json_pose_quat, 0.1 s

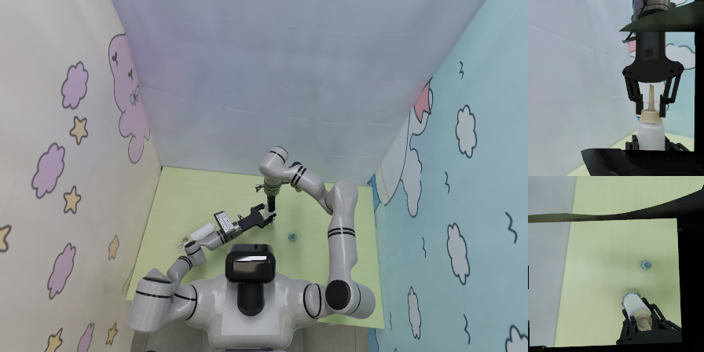R 370 -66 213, 0 0 -100, -100 -8 0, 29. L 371 -66 153, 50 -87 -1, -87 -50 -1, 42. Camera -95 -13 1316, 47 -2 -88, -1 -100 2
{"right": {"position": [0.370, -0.066, 0.213], "rotation": [0.001, 0.733, -0.680, -0.001], "gripper": 0.029}, "left": {"position": [0.371, -0.066, 0.153], "rotation": [0.351, 0.613, -0.357, 0.612], "gripper": 0.042}}

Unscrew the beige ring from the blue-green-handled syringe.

{"right": {"position": [0.370, -0.066, 0.215], "rotation": [0.001, 0.813, -0.582, -0.001], "gripper": 0.000}, "left": {"position": [0.370, -0.067, 0.154], "rotation": [0.352, 0.612, -0.356, 0.612], "gripper": 0.000}}
